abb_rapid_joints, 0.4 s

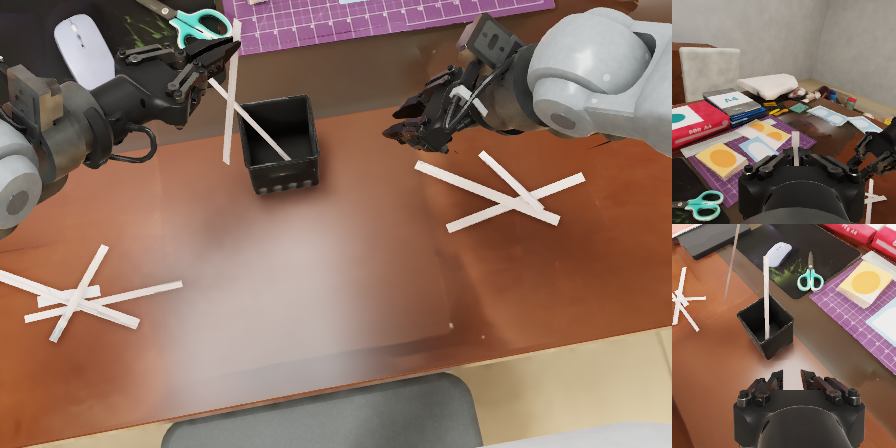R joints 56 38 -117 106 93 -21 -7, 495 -144 161, 29 43 -85, 80 -60 -4, 26. L joints 122 55 -55 -105 -114 -24 7, 552 19 292, 54 -75 -38, -76 -63 18, 9. Camera 113 -11 1061, 29 -5 -95, -17 -99 0
T_ROB_R: MoveAbsJ [55.9,38.4,-117.3,106.3,93.2,-20.9,-7.5], vmax, fine, tool0;
T_ROB_R: g_MoveTo 26.5;
T_ROB_L: MoveAbsJ [121.6,54.9,-55.3,-105.4,-114.2,-23.8,7.4], vmax, fine, tool0;
T_ROB_L: g_MoveTo 9.0;

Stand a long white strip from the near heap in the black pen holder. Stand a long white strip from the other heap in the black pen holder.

T_ROB_R: MoveAbsJ [55.2,46.9,-120.2,101.1,95.6,-27.7,-9.1], vmax, fine, tool0;
T_ROB_R: g_MoveTo 26.6;
T_ROB_L: MoveAbsJ [124.7,55.2,-57.0,-105.1,-111.7,-29.0,5.4], vmax, fine, tool0;
T_ROB_L: g_MoveTo 0.0;
